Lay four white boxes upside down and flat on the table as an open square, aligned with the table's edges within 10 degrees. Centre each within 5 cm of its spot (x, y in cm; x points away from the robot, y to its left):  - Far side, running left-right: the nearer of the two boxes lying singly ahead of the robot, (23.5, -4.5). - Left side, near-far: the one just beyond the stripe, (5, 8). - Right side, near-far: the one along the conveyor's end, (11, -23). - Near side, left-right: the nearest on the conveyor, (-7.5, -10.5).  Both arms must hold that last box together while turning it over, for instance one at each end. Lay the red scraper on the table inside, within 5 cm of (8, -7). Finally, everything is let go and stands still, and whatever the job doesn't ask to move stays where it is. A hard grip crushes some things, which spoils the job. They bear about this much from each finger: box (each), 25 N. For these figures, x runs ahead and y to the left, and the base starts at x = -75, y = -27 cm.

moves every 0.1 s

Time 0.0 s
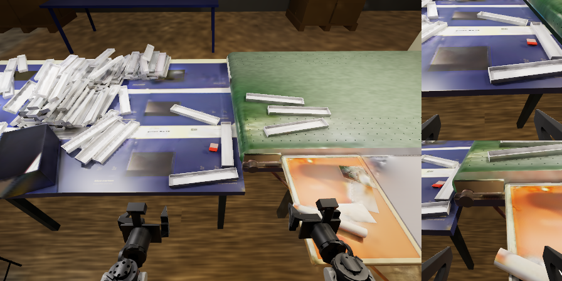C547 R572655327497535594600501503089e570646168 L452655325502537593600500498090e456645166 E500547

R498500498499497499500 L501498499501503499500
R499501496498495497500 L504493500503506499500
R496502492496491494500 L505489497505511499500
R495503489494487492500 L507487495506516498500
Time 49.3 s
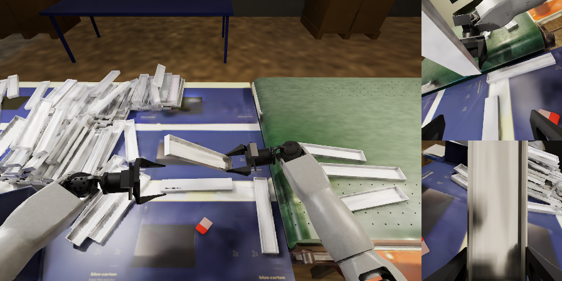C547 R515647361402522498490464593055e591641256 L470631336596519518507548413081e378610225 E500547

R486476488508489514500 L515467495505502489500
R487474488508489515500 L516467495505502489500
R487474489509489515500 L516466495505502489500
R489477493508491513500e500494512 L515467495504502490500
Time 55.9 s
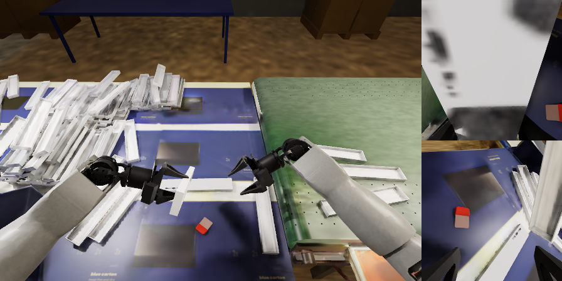C547 R523649340418550472444438555073e619628260 L485631328591541499468571438055e383615233 E500547

R513515483511495484500 L487525492509507516500
R511515482511495484500 L487525491509507516500
R510516481511495484500 L486526491509507517500
R511516480511495485500 L487525491509507517500
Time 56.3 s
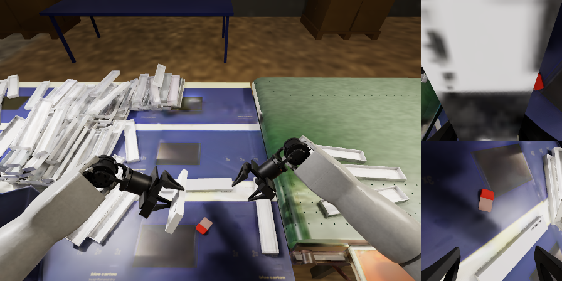C547 R527654335433571478427444539073e625626257 L480641325579561499446569452055e382613232 E500547

R512518480511495485500 L487525492508506517500
R513519480511496484500e517493490 L487525491508506516500
R511518479511496484500e516493491 L487525491509507516500
R512515481511495484500 L486526491508507517500
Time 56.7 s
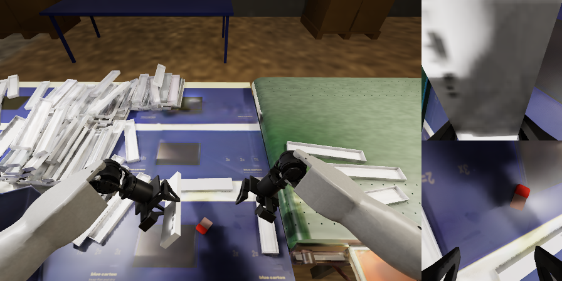C547 R531662327451586485415456527073e630625254 L475650323564577502429560464055e381612232 E500547

R512514484512495485500 L487527490508507517500
R512515483512496485500 L488526490508507516500
R511518478510496485500 L487526490508506516500e494494496
R511519477510495484500 L487526490508506516500e494493497
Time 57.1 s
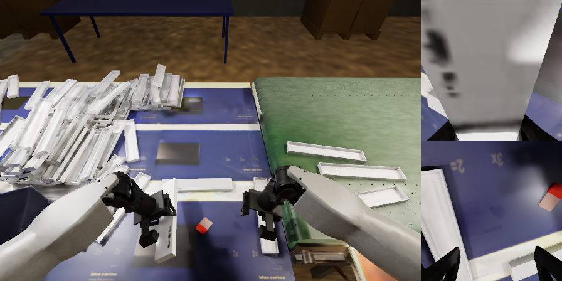C547 R537668321474597501404474514073e633624250 L469664318541591507411541480055e380612230 E500547

R511517480511495484500e508497493 L485524492509506517500
R510515481511496485500e508496494 L485522495509506517500
R511514484511496486500 L488524492508506516500
R509515491508497489500 L489527490508506516500e499499496
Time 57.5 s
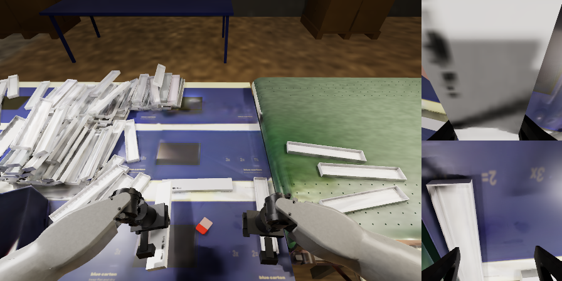C547 R541675314495599516400494504073e635624247 L462674317518597518402519493055e379612228 E500547

R506519493505498492500 L489528488508506516500e498499497
R503518498503500496500 L489525492506505513500
R502518497 L490520499505503510500
R501512499e502498502 L494515500504502506500
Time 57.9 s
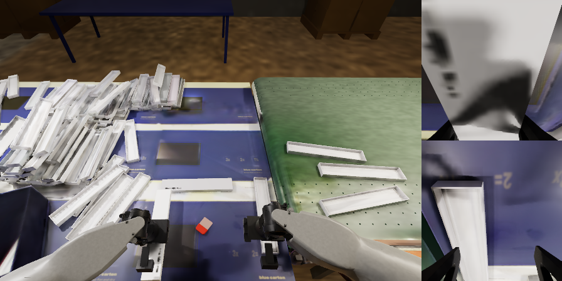C547 R543681313500598519400500504073e635625245 L458684314502597525400502501055e380612226 E500547

R500506500e502496505 L499516499502501502500
R501503501 L501516498
R501498506 L501514498e502501503
R501499505 L500512499500500501500e501500505
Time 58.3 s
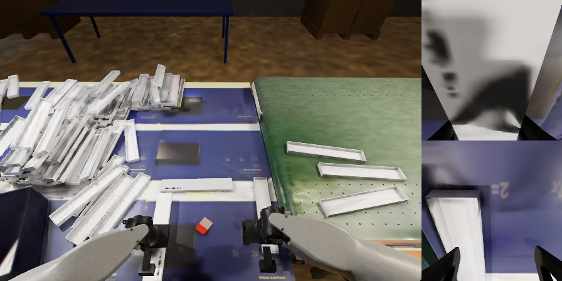C547 R542683312500598519400500503073e635625246 L458689313502596526400501501055e381614226 E500547

R501500502 L500507500
L499503505
L499504505
L500507502
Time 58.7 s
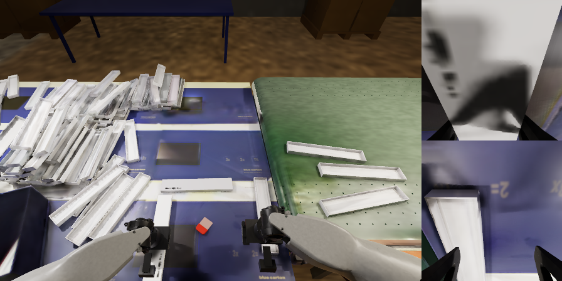C547 R542683312500598519400499503073e635625246 L458692313500597526400500502055e381614226 E500547

L501505501
Re502496505 L501503500500499500518
Re503495505 L501503500500500500518
R501499502 L502502500500500500511e499498504
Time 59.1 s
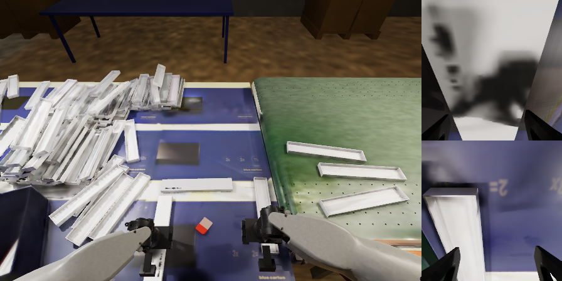C547 R542683313500598519400499504073e635624247 L458694313500596526400500502071e381614226 E500547

Le499498504
R500501498 L499499502
L499498502
hold
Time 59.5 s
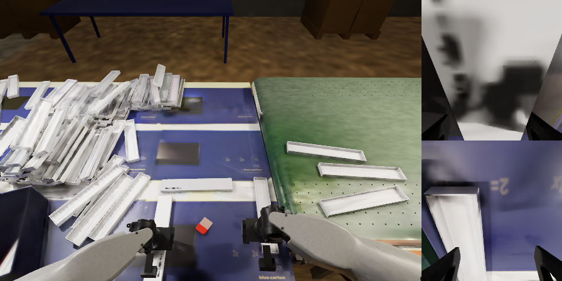C547 R542683313500598519400499504073e635624247 L459694313500597526400500502071e381614227 E500547

hold
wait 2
R499504501 L499495499
R498509502500499500500 L500490497
R499518503 L502481497499500498500
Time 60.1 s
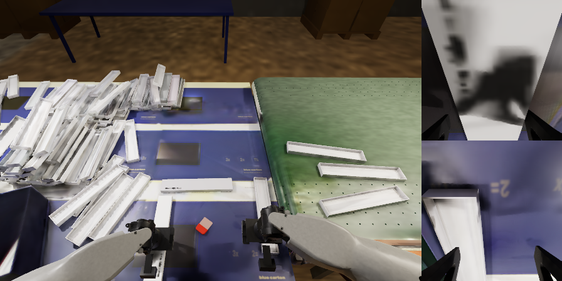C547 R542685313500598519400499504073e635624247 L459692312502597525400501501071e381613227 E500547

R499523504500499500500 L503473499499499497500
R499521503 L507470507498498493500
R498518501 L512472513496497488500
R497512501 L516473518495496485500
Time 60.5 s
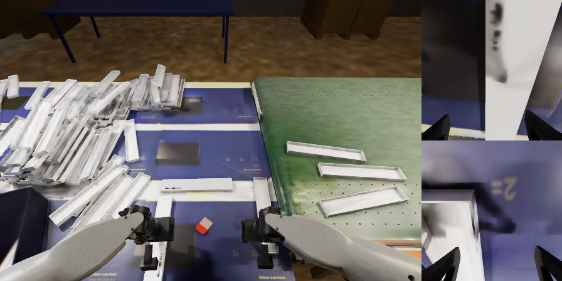C547 R543692316500598520400499504073e634625247 L463680315514597521401515497071e379610229 E500547

R496508500 L516474520495496485500
R489504498 L517475521495496485500
R484502498 L518475522495496484500
R479501498 L520475522495496483500e503498516
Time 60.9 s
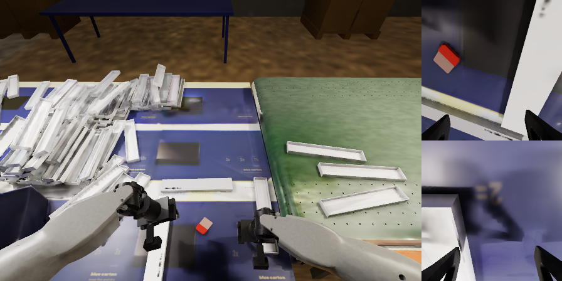C547 R539693316500598519400499503073e631627248 L470670323534593515407536488071e379610234 E500547

R478500499 L520475521495495484500e503497516
R481501500 L517473523495495485500
R483501500 L517474522495496484500
R491495500500499499510 L517478519496496486500
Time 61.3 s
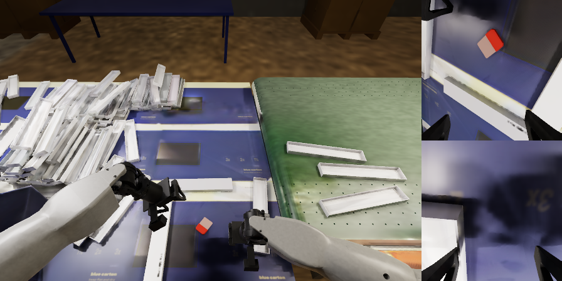C547 R532694315500598519400499503074e626630250 L476659331553584511419554478071e381609239 E500547

R497489500500499500510 L515483514497497489500
R507482499500502500506 L510491508498499494500
R513479496500504500500 L505497504499500497500
R512486498501503499500 L503499501e497494504
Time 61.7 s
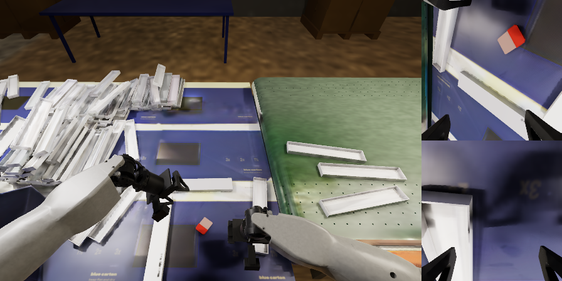C547 R532688315499598519400498505081e627629250 L479655335559580511424560475071e383610241 E500547

R514493495500504499500 Le496493504
R515495493499505500500
R515496492499505500500 L498496503
R512497492500504500500 L499498501
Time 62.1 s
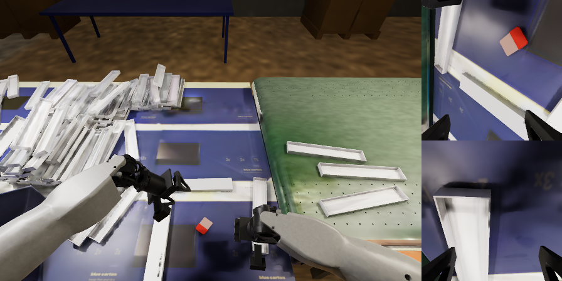C547 R538684314501598519401498512081e631627248 L480655335560579510425561475071e382609242 E500547

R510499493
R507499494499502499500e508494500
R507499495499503500500e507493501
R508499496 Le496493503
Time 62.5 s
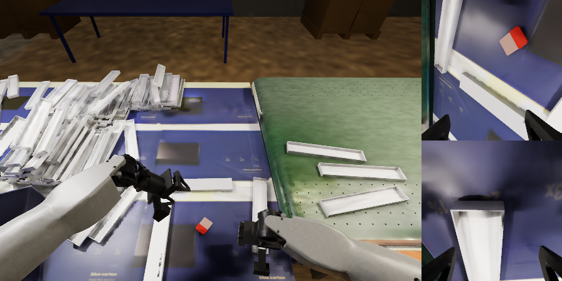C547 R541685310502598517401499515081e634625247 L480655335560579510425561475071e382609242 E500547

R509496498500502499500 Le496492503
R507497498500503500500 L498498502
R504498497 L499497503
R503499498
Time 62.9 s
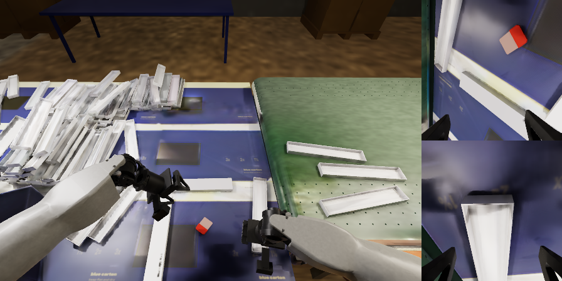C547 R544683311502598518402499518081e636624246 L480655335560579510424561475071e381607243 E500547

L502501499
Re501497503 L501501499
Re501497503
hold
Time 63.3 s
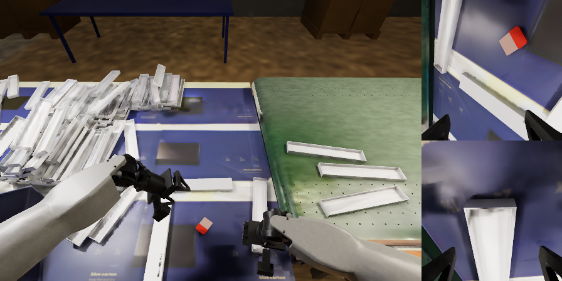C547 R544684310502598517402499518081e636623246 L480655335560579510424561475071e381607243 E500547

hold
hold
hold
hold
hold
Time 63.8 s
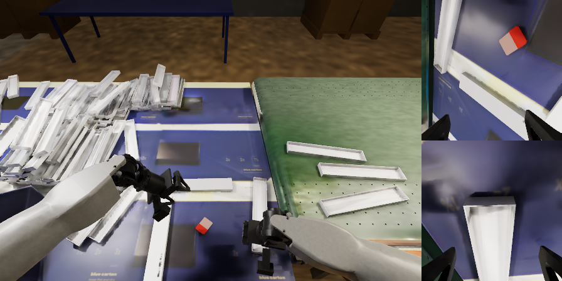C547 R544684310502598518402499518081e637623246 L480655335560579510424560475071e381607243 E500547

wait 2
R501505499500499499500
R503509498500498499500
R504516499500497500500
R507521501500497499500
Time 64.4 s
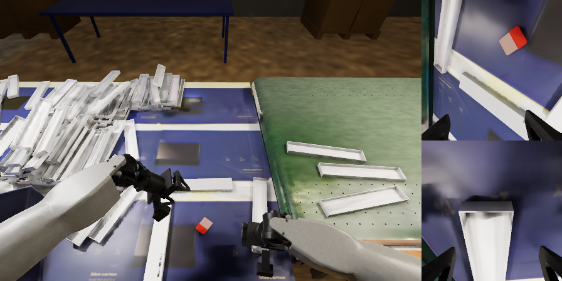C547 R544687310501598519401498515081e637623246 L480655335560579510424560475071e381607243 E500547

R507521501
R504518501
R501513501
R501510499 Le497494503
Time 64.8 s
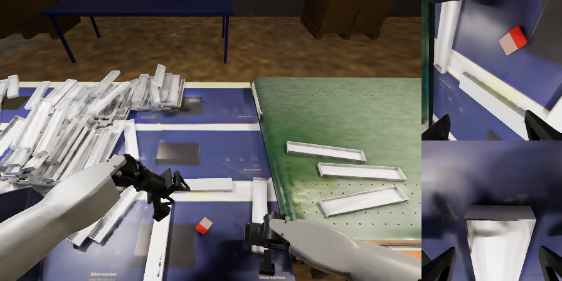C547 R546692312503598519401500515081e637623246 L480656335560579510424561475071e381607244 E500547

R500506498500500500495 Le496493503
R499504498500500500495 L498499501
R500504497499500500492 L499498502
R500503497499500500492
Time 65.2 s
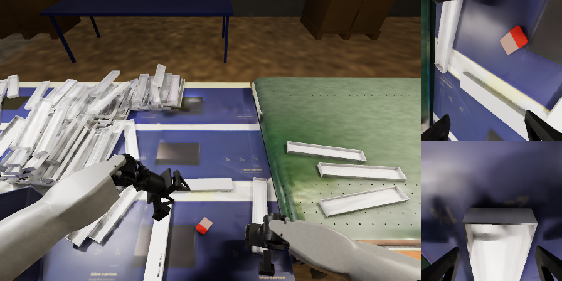C547 R546693312502598519401499515074e637623245 L480655335560579510425561475071e380606244 E500547

R500503498500500499492 L501501499
R500502498500500499492
R500502498499500500492
R501501499499500500492
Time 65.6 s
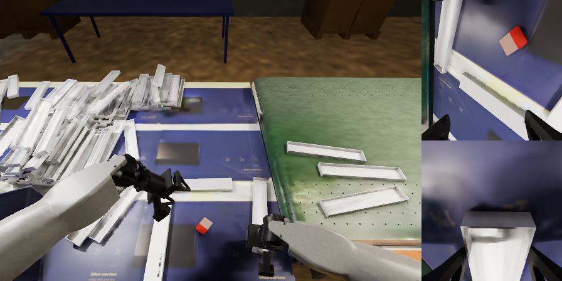C547 R546693312502598519401500515059e636624245 L480655335560579510424561475071e380606244 E500547

R501501500500500500492
R500500500500500500492
R501500500500500500492
R500500500500500500495
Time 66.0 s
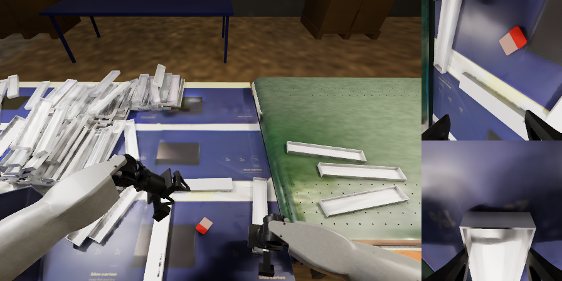C547 R546693312503598519401500515054e636624245 L480655335560579510424560475071e380606244 E500547

R500500500500500500495
R500495500500500500506
R501489500
R500480500500500502500
